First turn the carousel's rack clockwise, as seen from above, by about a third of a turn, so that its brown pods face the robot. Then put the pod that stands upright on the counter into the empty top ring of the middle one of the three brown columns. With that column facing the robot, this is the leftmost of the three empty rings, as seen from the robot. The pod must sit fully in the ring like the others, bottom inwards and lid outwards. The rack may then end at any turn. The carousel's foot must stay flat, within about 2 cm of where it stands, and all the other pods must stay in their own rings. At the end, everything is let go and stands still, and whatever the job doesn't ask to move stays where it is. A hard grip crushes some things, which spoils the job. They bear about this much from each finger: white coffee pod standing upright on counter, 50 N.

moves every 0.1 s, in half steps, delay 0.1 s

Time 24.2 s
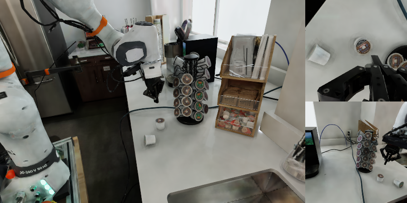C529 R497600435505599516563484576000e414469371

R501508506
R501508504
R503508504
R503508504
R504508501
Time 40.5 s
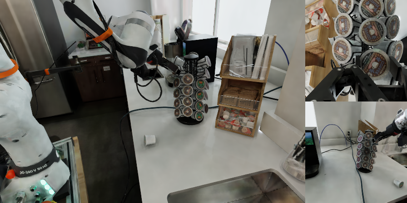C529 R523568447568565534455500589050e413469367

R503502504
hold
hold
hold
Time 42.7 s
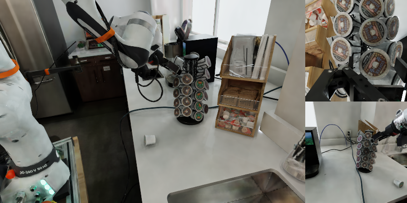C529 R523569448567566535454499589069e413469367

R441444469
R429428458
R441442460
R454466465
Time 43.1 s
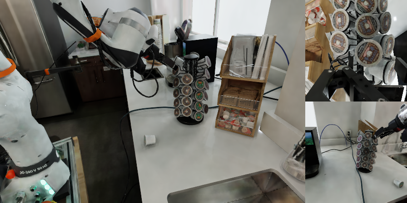C529 R518562447566565536454498589069e407468364

R469490470
R481504479
R488508486
R492508489
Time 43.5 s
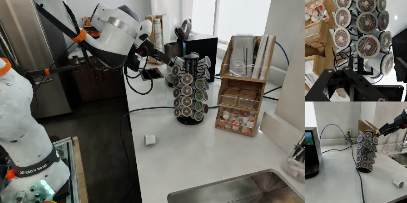C529 R515558444567565536454499589069e400467361

R493504491
R497500492
R499498494
R501496496
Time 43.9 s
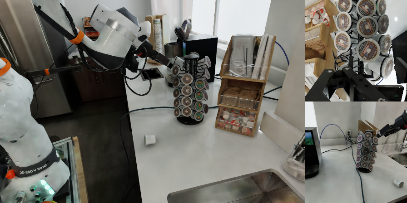C529 R514559443566566536454499589069e399467361

hold
hold
hold
hold
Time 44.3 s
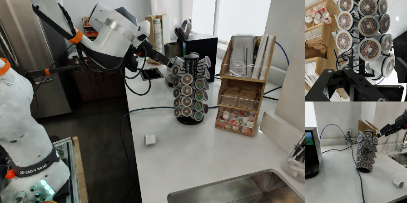C529 R514559442567565535455500589069e398467361

hold
hold
hold
hold
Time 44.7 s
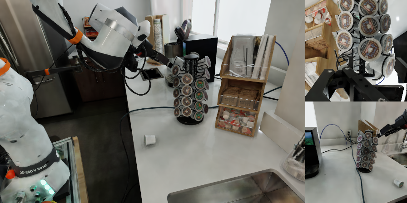C529 R514559442567565535455500589069e398467361

hold
hold
hold
hold
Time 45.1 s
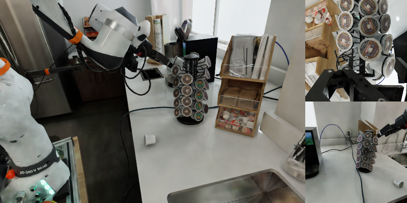C529 R514559442567565535455500589069e398467361

hold
hold
hold
hold
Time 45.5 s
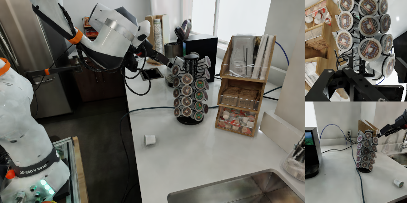C529 R514559442567565535455500589069e398467361

done
